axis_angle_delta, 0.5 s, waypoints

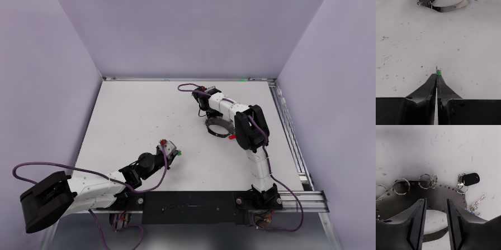R 436 -162 56, 45 -45 -77, -6 -88 48, 25. L 199 60 103, 68 -70 -25, -72 -70 -1, 3. Camera -110 11 854, 52 -1 -86, -1 -100 0

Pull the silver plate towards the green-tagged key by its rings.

right position: 1.2 -1.0 -2.3; rotation: 0.52 0.85 -0.01 1.1; gripper: 2.6
left gripper: 0.0
